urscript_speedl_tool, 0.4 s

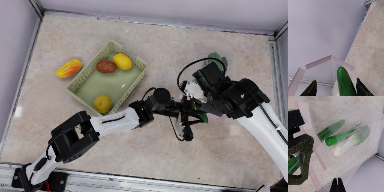R 237 693 238, 17 90 39, 30 -43 85, 1. L 223 766 187, 98 7 -17, -13 94 -33, 56. Camera 920, 1 95 32, 100 -1 0

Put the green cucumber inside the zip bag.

speedl(in_tool([0.000, 0.000, 0.000, 0.00, 0.00, 0.00]), a=5) # right
rq_move(255) # right
speedl(in_tool([0.012, -0.008, -0.031, 0.01, 0.01, 0.01]), a=5) # left
rq_move(105) # left
